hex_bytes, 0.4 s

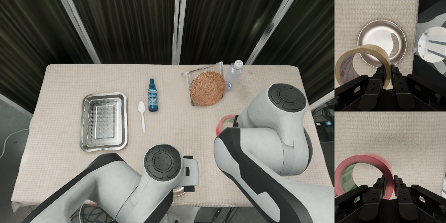R 226 683 174, 0 100 -1, 0 -1 -100, 15. L -9 719 59, 0 100 -1, 0 -1 -100, 10. Camera 837, 0 92 38, 100 0 0

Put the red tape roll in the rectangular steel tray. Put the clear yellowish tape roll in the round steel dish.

7FD803805800800800FF58E48C2843800800800FEF
